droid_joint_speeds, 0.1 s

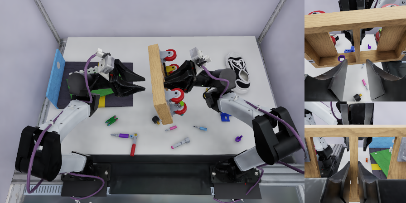R joints 26 85 46 72 -65 34, 242 -9 323, -8 97 23, 99 9 -6, 12. L joints -16 74 41 67 71 -32, 240 68 323, 1 -99 16, -100 -1 1, 35. Camera -181 12 955, 48 2 -88, 1 -100 -2

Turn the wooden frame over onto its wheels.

[0.03, -0.03, -0.04, 0.14, 0.14, 0.07, 1.00, -0.07, 0.14, 0.05, 0.27, -0.05, -0.16, 0.59]
